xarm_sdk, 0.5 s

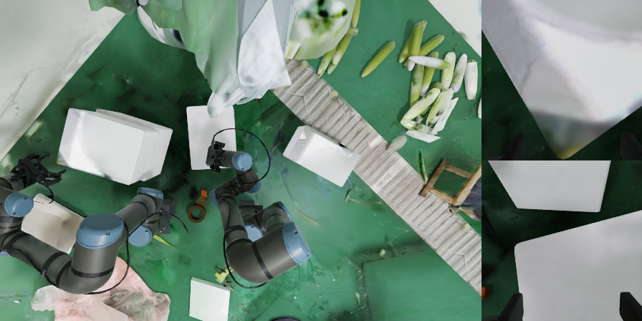R 347 -57 301, 1 55 -84, 98 -16 -9, 87. L 324 597 467, 31 -28 -91, -76 -65 -6, 87. Camera 452 -213 1565, -10 0 -99, 1 -100 0
right.set_servo_cartesian([347.4, -56.9, 300.8, -173.8, -32.9, 77.4])
right.set_gripper_position(847)
left.set_servo_cartesian([324.1, 596.9, 466.8, -176.2, -24.4, -51.1])
left.set_gripper_position(842)

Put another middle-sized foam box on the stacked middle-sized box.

right.set_servo_cartesian([295.4, -175.8, 231.8, -168.1, -22.4, 53.4])
right.set_gripper_position(846)
left.set_servo_cartesian([324.1, 597.0, 466.8, -176.2, -24.4, -51.1])
left.set_gripper_position(850)
